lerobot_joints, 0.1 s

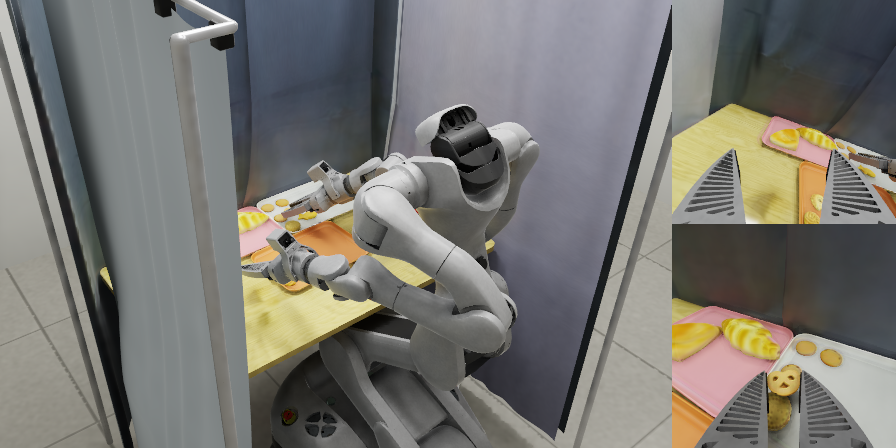R joints -66 -5 -16 -119 -1 -67 12, 622 -26 57, 74 36 -57, 43 -90 -1, 42. L joints 140 -18 -10 -168 -17 31 -11, 360 264 184, 94 1 -34, 12 -94 31, 119. Camera -851 1013 1235, 64 -53 -56, -64 -77 0
{"right_j1.pos": -65.8, "right_j2.pos": -5.1, "right_j3.pos": -15.9, "right_j4.pos": -119.3, "right_j5.pos": -0.7, "right_j6.pos": -66.6, "right_j7.pos": 12.2, "right_grip.pos": 35, "left_j1.pos": 140.3, "left_j2.pos": -17.6, "left_j3.pos": -9.9, "left_j4.pos": -168.4, "left_j5.pos": -17.2, "left_j6.pos": 31.2, "left_j7.pos": -11.4, "left_grip.pos": 99}

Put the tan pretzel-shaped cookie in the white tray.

{"right_j1.pos": -63.3, "right_j2.pos": -8.0, "right_j3.pos": -12.8, "right_j4.pos": -116.0, "right_j5.pos": 0.6, "right_j6.pos": -64.7, "right_j7.pos": 15.4, "right_grip.pos": 32, "left_j1.pos": 140.3, "left_j2.pos": -17.6, "left_j3.pos": -9.9, "left_j4.pos": -168.4, "left_j5.pos": -17.2, "left_j6.pos": 31.2, "left_j7.pos": -11.4, "left_grip.pos": 99}
